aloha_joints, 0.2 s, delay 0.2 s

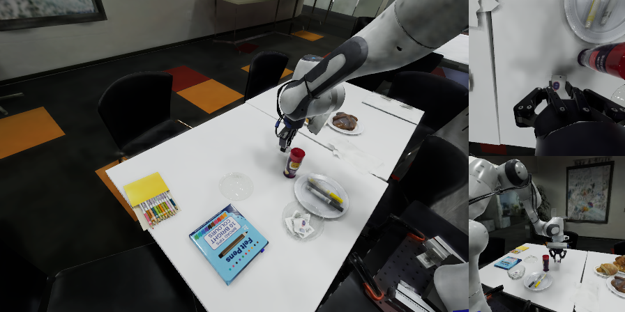R joints 12 39 -15 -111 18 148 -34, 607 -37 52, -1 -1 -100, -31 95 0, 39. Camera 248 528 607, 54 -46 -71, -58 -81 8
[0.208, 0.677, -0.260, -1.943, 0.306, 2.585, -0.591, 0.44]

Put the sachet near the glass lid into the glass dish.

[0.334, 0.323, -0.354, -2.125, 0.166, 2.421, -0.452, 0.44]
